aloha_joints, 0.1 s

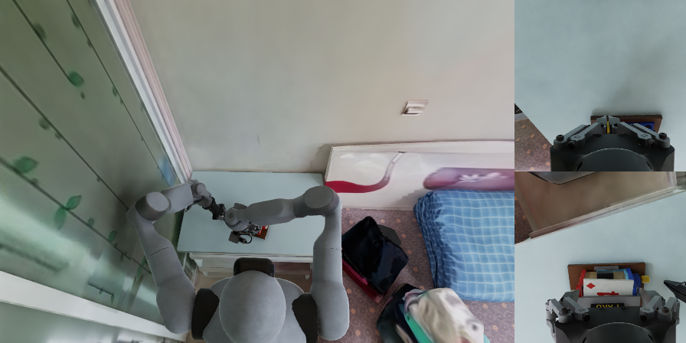R joints 38 87 -86 96 -3 -21 -71, 431 60 113, 27 -8 -96, 27 96 0, 89. L joints -37 -57 119 -67 118 22 -51, 494 163 42, -14 -52 -84, 97 -26 0, 4. Camera -103 -24 1396, 56 3 -83, 3 -100 -2
[-0.648, -1.000, 2.076, -1.176, 2.066, 0.383, -0.884, 0.04, 0.664, 1.517, -1.508, 1.683, -0.051, -0.361, -1.231, 0.99]

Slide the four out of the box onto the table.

[-0.648, -1.000, 2.076, -1.176, 2.066, 0.383, -0.884, 0.03, 0.651, 1.527, -1.507, 1.668, -0.041, -0.399, -1.238, 1.00]
